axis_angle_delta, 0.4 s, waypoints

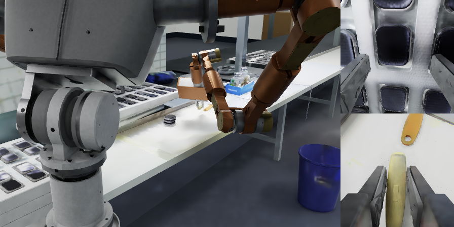R 644 -111 48, 62 2 -79, 3 -100 0, 14. L 503 151 142, 8 -4 -100, -91 40 -9, 46. Camera -713 -335 500, 91 24 -34, 25 -97 0

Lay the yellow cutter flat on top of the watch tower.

right position: -8.6 4.1 3.8; rotation: -0.02 0.00 1.00 17.5; gripper: 0.0
left position: 0.1 0.1 -0.2; rotation: -0.15 0.40 0.91 0.7; gripper: 4.5
